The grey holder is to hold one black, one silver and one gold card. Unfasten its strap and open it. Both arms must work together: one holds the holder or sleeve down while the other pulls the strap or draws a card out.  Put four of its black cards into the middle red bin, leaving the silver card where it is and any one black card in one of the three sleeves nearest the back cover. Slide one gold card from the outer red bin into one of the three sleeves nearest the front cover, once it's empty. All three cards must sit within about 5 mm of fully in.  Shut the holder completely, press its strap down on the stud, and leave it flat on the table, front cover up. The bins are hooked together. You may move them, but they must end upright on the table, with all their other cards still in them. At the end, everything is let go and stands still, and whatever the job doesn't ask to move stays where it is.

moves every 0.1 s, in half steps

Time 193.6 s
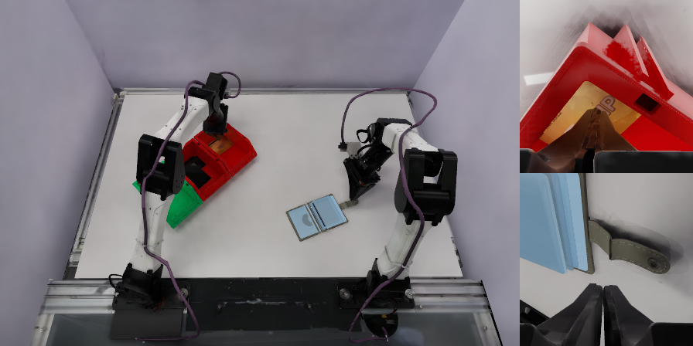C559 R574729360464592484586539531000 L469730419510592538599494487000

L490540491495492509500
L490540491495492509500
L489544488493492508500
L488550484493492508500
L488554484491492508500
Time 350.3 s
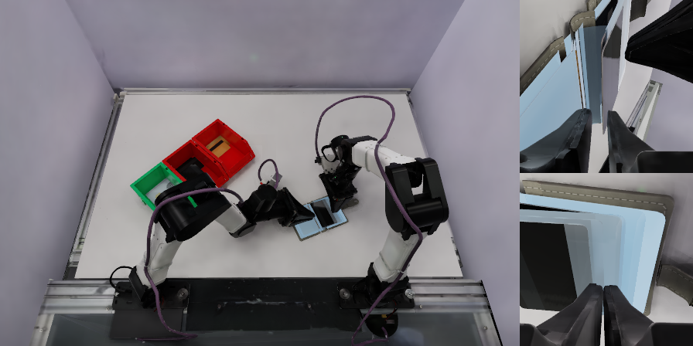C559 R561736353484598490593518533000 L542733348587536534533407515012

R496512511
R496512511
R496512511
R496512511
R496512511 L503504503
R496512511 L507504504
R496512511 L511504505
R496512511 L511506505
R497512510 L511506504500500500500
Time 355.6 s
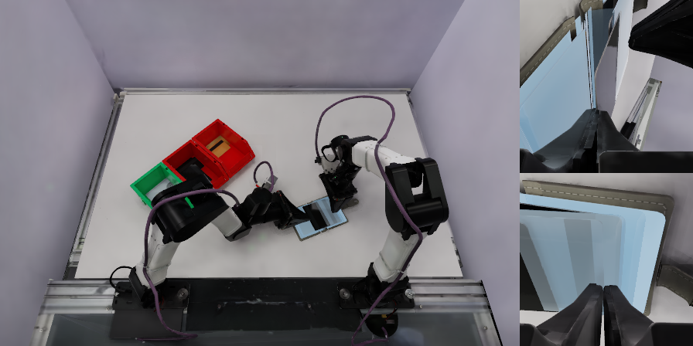C559 R561736353484598490593518533000 L539732346587535535532406514001

R496512511 L476490490
R496512511 L478490491
R496512511 L478490491
R496512511 L474488490
R496512511 L473488492
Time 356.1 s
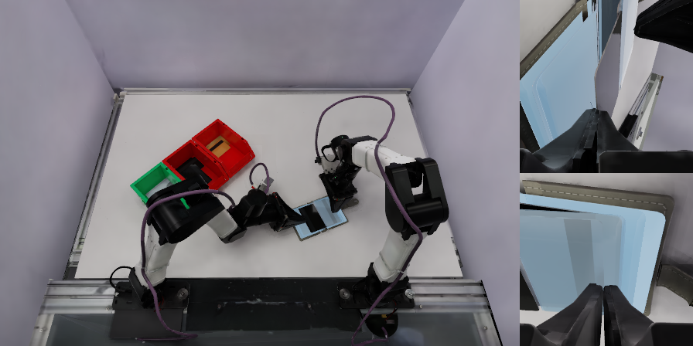C559 R561736353484598490593518533000 L535732344586536535533407515001

R496512511 L477486493
R496512511 L484482497
R497512510 L492476500
R496512511 L496478501
R496512511 L496478501
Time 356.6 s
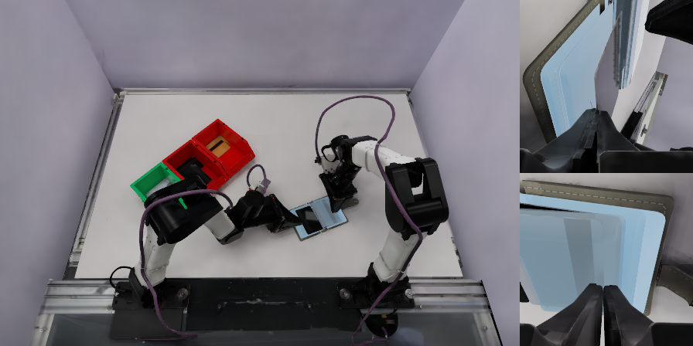C559 R561736353484598490593518533000 L534733344586538534534407516001

R496512511 L496478501
R496512511 L496478501
R496512511 L497478501
R497512510 L499482502
R496512511 L502488501
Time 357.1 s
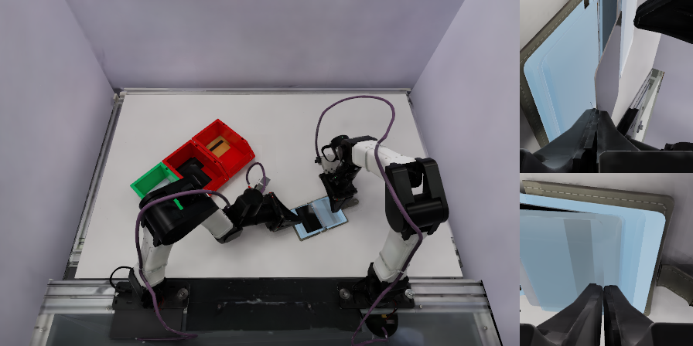C559 R561736353484598490593518533000 L533731344587536534533407515001

R496512511
R496512511
R496512511
R496512511
R498512512 L486474498498498506500
R500512513 L472448496495498509500
R502512513 L460424494494498513500
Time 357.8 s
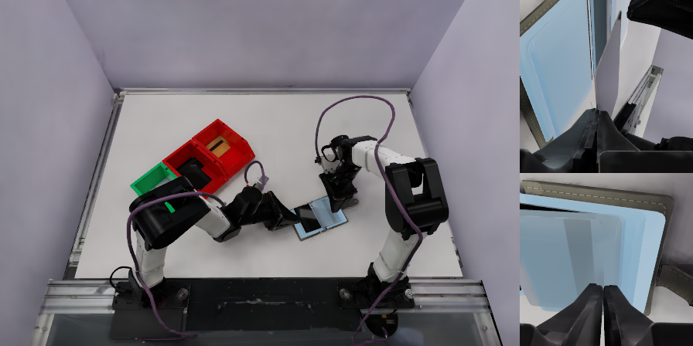C559 R561736353484598490593518533000 L531725343586538534535407515001

R504512514 L449422503491494514500
R504512514 L437448508487492523500
R504512514 L431474508480490531500
R506510514 L429482512475488534500
R508510515 L432470517475488532500
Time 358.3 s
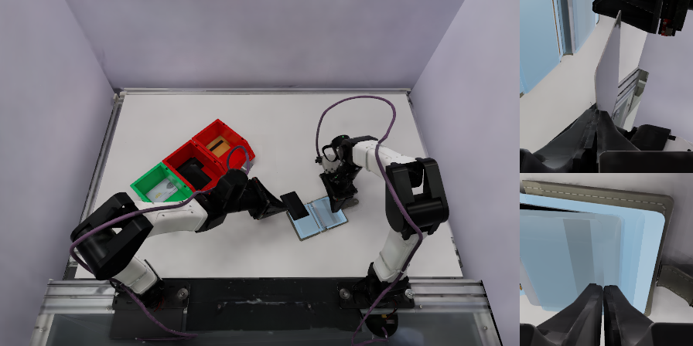C559 R561736353483598490593519532000 L520710346580547538541412522001

R510510516 L437454520478488529500
R510510516 L435450522478488529500
R510510516504496499500 L432454517478490529500
R510510516505496497500 L431456514476490530500
R510510516505496497500 L424464516476490530500
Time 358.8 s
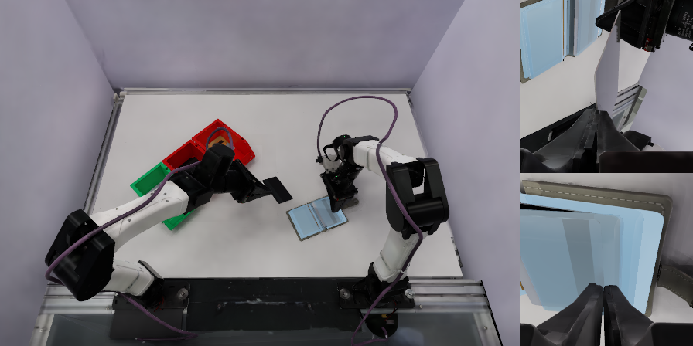C559 R561736353482598490593521531000 L508698353569560540550420533001

R510510516505496497500 L421468517477490528500
R510510516505496497500 L419472519477490528500
R508502515505496497500 L416482522477490526500
R508492515506494495500 L415488524480492525500
R508484515506494495500 L416500528480494525500
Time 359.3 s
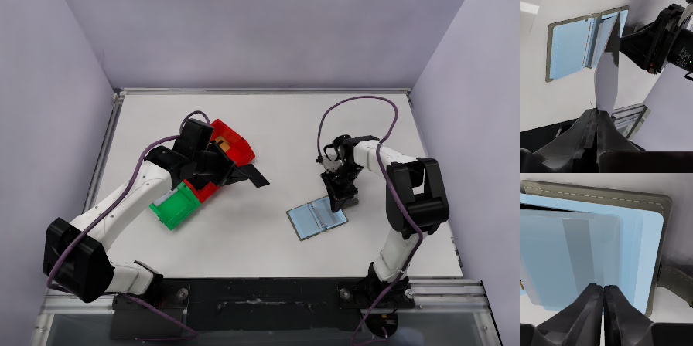C559 R561736353481598489593521531000 L492690360557571541556430545001

R508476515506494495500 L417516531478496524500
R508468515508494496500 L421524532478496523500
R505460516508494496500 L422528534479498521500
R505462516508494496500 L424526535482498517500
R506462514507496498500 L425522539484498518500
